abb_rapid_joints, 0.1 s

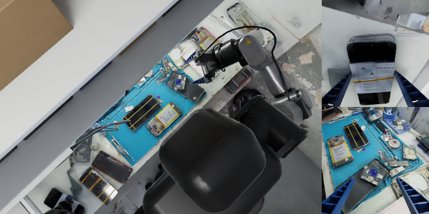R joints 14 -39 -26 -113 90 -84 22, 279 -279 90, 35 66 -67, 88 -47 0, 87. L joints -52 106 -92 -108 -88 -34 60, 230 488 28, 6 1 -100, -26 97 0, 87. Camera 152 15 1051, 11 -10 -99, -69 -72 0
T_ROB_R: MoveAbsJ [13.6,-39.2,-26.5,-113.0,90.3,-83.8,22.0], vmax, fine, tool0;
T_ROB_R: g_MoveTo 87.0;
T_ROB_L: MoveAbsJ [-52.2,105.9,-92.4,-108.0,-88.3,-34.3,60.3], vmax, fine, tool0;
T_ROB_L: g_MoveTo 87.3;

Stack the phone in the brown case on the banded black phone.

T_ROB_R: g_MoveTo 86.3;
T_ROB_L: MoveAbsJ [-52.5,106.8,-92.1,-108.7,-87.7,-35.0,60.7], vmax, fine, tool0;
T_ROB_L: g_MoveTo 87.6;
